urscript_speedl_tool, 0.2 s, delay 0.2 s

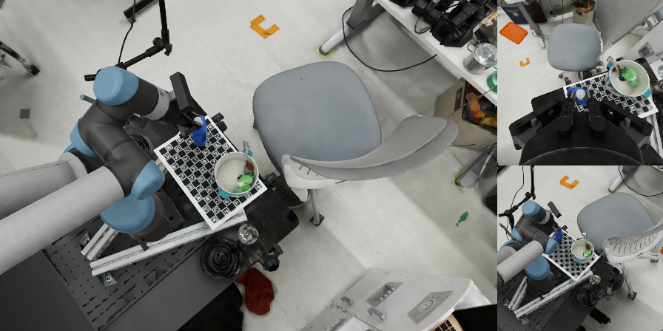R -147 846 355, 41 90 12, 32 -2 -95, 21. Camera 1160, 0 97 26, 100 0 0

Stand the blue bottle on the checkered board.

speedl(in_tool([0.001, -0.001, -0.002, 0.00, 0.02, 0.00]), a=5)
rq_move(240)
